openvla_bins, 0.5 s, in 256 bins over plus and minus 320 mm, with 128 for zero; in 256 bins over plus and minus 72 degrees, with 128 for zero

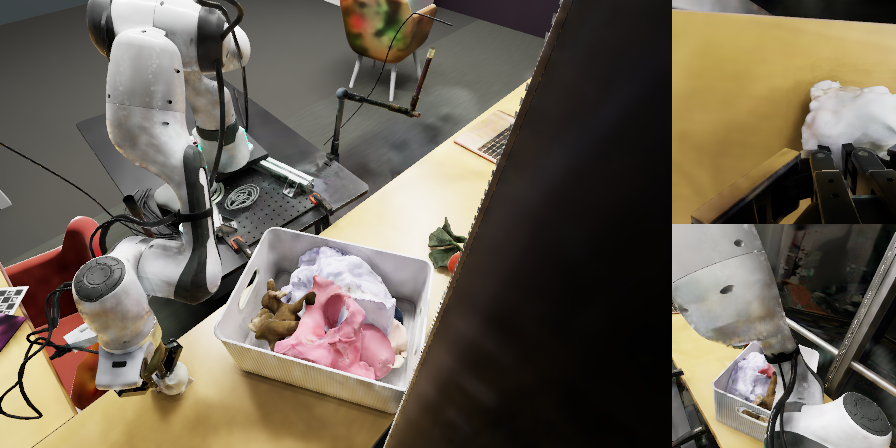R -358 325 773, -6 73 68, 63 -50 60, 11. Camera 827, 0 -67 -74

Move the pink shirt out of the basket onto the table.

128 125 125 129 128 128 233
